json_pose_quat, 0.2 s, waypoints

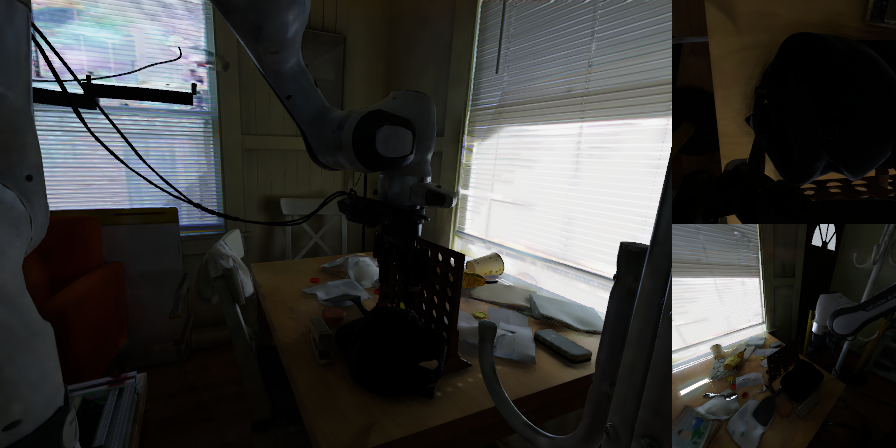R 530 76 179, -1 1 -100, 8 100 1, 88. Camera 188 -392 430, 41 89 -21, 91 -42 2
{"arm": {"position": [0.530, 0.076, 0.179], "rotation": [0.004, -0.039, -0.999, -0.006], "gripper": 0.088}}

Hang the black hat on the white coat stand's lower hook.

{"arm": {"position": [0.544, 0.079, 0.179], "rotation": [0.000, -0.047, -0.999, 0.002]}}
